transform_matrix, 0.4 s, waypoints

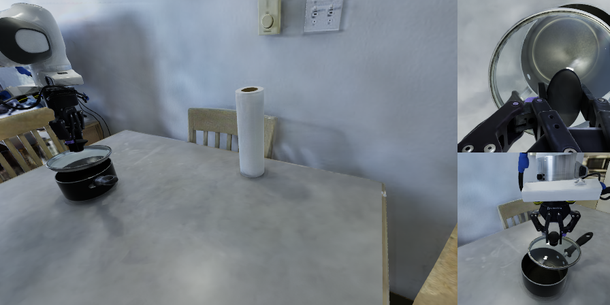R 561 233 171, -8 -1 -100, 78 62 -7, 37. Camera 271 -469 428, 75 46 -47, 49 -87 -7
matrix: -0.620 0.780 -0.084 0.561 0.783 0.622 -0.006 0.233 0.048 -0.070 -0.996 0.171; gripper: 0.037

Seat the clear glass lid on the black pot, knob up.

matrix: -0.607 0.789 -0.095 0.560 0.795 0.606 -0.042 0.249 0.024 -0.101 -0.995 0.166; gripper: 0.000
